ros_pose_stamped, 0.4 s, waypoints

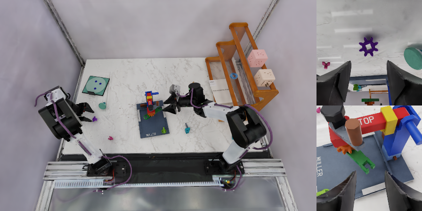R 309 -5 122, 13 96 -25, 99 -14 -2, 41. L 286 429 53, 1 -25 -97, 100 -3 2, 53. Camera -167 28 953, 50 0 -87, -1 -100 -1
right_pose: {position: {x: 0.3087, y: -0.0052, z: 0.1225}, orientation: {x: -0.602, y: -0.514, z: -0.457, w: 0.405}}
right_gripper: {position: 0.0413}
left_pose: {position: {x: 0.2860, y: 0.4288, z: 0.0528}, orientation: {x: 0.713, y: 0.690, z: -0.082, w: 0.094}}
left_gripper: {position: 0.0529}

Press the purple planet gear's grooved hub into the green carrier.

right_gripper: {position: 0.0422}
left_pose: {position: {x: 0.2865, y: 0.4318, z: 0.0499}, orientation: {x: 0.709, y: 0.695, z: -0.080, w: 0.087}}
left_gripper: {position: 0.0535}
